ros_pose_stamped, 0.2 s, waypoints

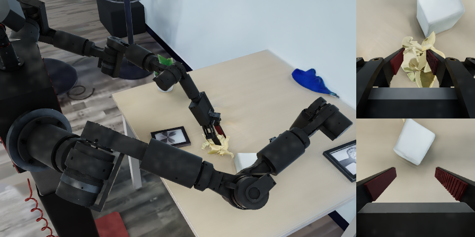R 619 -407 105, 0 24 -97, 100 3 0, 86. L 570 -177 61, 36 -37 -86, -74 -68 -1, 49. Camera -9 -903 985, 35 66 -66, 89 -46 0
right_pose: {position: {x: 0.6192, y: -0.4073, z: 0.1049}, orientation: {x: -0.692, y: -0.711, z: -0.087, w: 0.087}}
right_gripper: {position: 0.0856}
left_pose: {position: {x: 0.5703, y: -0.1767, z: 0.0611}, orientation: {x: 0.881, y: -0.390, z: 0.246, w: 0.101}}
left_gripper: {position: 0.0486}

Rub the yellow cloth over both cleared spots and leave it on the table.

right_pose: {position: {x: 0.6192, y: -0.4075, z: 0.1049}, orientation: {x: -0.692, y: -0.711, z: -0.087, w: 0.087}}
left_pose: {position: {x: 0.5172, y: -0.1934, z: 0.0604}, orientation: {x: 0.874, y: -0.427, z: 0.209, w: 0.101}}
left_gripper: {position: 0.0421}
